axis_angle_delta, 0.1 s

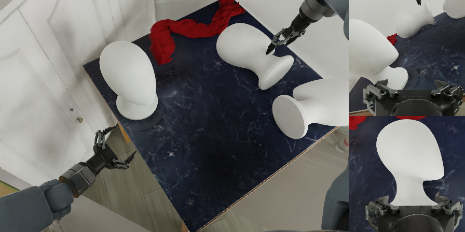R 506 -631 163, 18 19 -97, 1 -98 -19, 103. L 529 -19 97, 35 -85 -39, -87 -14 -48, 103. Camera 135 55 938, 39 -26 -88, -55 -83 0

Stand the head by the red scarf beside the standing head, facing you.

right position: 0.0 0.1 -0.2; rotation: 0.89 0.02 -0.46 0.4
left position: 0.0 0.0 0.0; gripper: 10.3
